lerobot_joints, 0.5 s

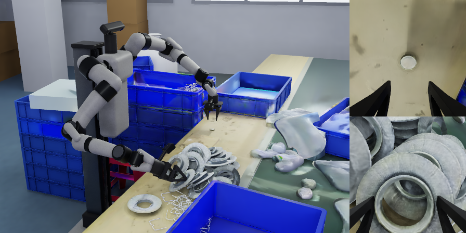R joints 25 45 28 -113 8 2 -54, 461 -347 39, 69 50 -52, 70 -63 33, 75. L joints -49 69 -61 -105 -4 26 -62, 418 311 55, 1 -4 -100, -100 -6 -1, 44. Camera 921 -1651 801, -32 88 -34, 94 35 0
{"right_j1.pos": 24.8, "right_j2.pos": 45.1, "right_j3.pos": 28.5, "right_j4.pos": -113.5, "right_j5.pos": 8.2, "right_j6.pos": 2.3, "right_j7.pos": -54.3, "right_grip.pos": 83, "left_j1.pos": -49.1, "left_j2.pos": 69.1, "left_j3.pos": -61.1, "left_j4.pos": -105.3, "left_j5.pos": -4.4, "left_j6.pos": 26.3, "left_j7.pos": -61.5, "left_grip.pos": 49}

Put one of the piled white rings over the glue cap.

{"right_j1.pos": 26.7, "right_j2.pos": 45.2, "right_j3.pos": 31.3, "right_j4.pos": -115.8, "right_j5.pos": 9.7, "right_j6.pos": 3.2, "right_j7.pos": -55.2, "right_grip.pos": 63, "left_j1.pos": -52.7, "left_j2.pos": 90.3, "left_j3.pos": -53.6, "left_j4.pos": -101.0, "left_j5.pos": 21.1, "left_j6.pos": 3.6, "left_j7.pos": -67.5, "left_grip.pos": 50}
